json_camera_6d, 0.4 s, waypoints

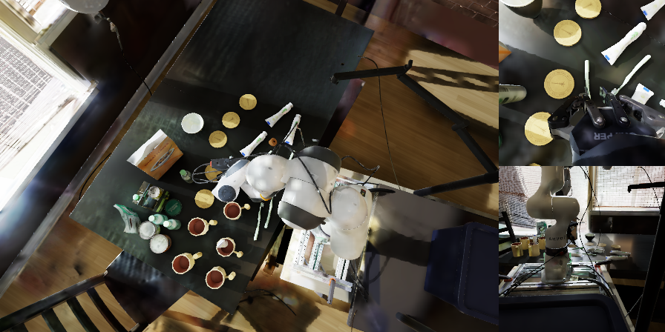R -83 35 1291, 0 -19 98, 100 -6 -1, 34. Camera 1337, 0 -24 -97
{"arm": {"position": [-0.083, 0.035, 1.291], "rotation": [-0.064, -0.979, -0.194, 0.998, -0.063, -0.011], "gripper": 0.034}}

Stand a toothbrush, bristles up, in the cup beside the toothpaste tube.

{"arm": {"position": [-0.089, 0.051, 1.345], "rotation": [-0.061, -0.982, -0.177, 0.998, -0.066, 0.022], "gripper": 0.034}}
